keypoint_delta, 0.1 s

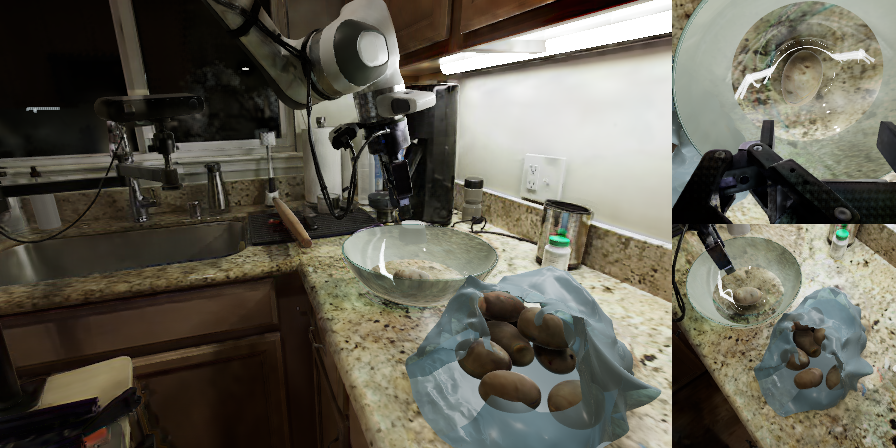R 118 181 625, 21 98 0, -4 0 100, 78. Camera 361, -1 31 95, 100 3 0

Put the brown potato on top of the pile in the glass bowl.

done
